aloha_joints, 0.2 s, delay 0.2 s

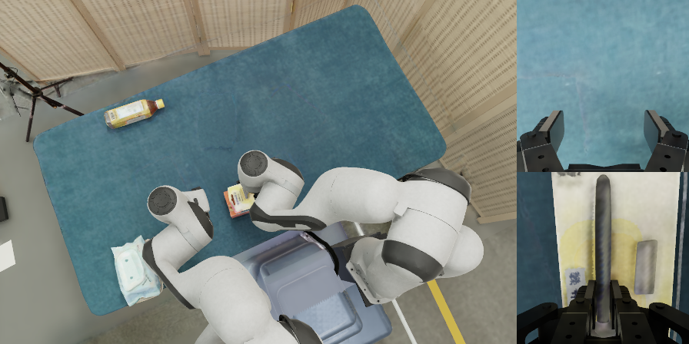R joints 18 4 21 -144 -3 148 91, 358 45 106, -1 0 -100, -100 8 1, 10. L joints 31 -25 -29 -164 -19 140 67, 343 278 151, 0 -1 -100, -100 6 0, 61. Camera 144 131 1342, 21 -9 -97, -37 -93 1
[0.537, -0.435, -0.514, -2.861, -0.338, 2.445, 1.167, 0.72, 0.311, 0.078, 0.371, -2.514, -0.050, 2.580, 1.586, 0.12]

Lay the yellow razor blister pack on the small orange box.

[0.537, -0.435, -0.514, -2.861, -0.338, 2.445, 1.167, 0.72, 0.310, 0.062, 0.374, -2.513, -0.038, 2.563, 1.578, 0.26]
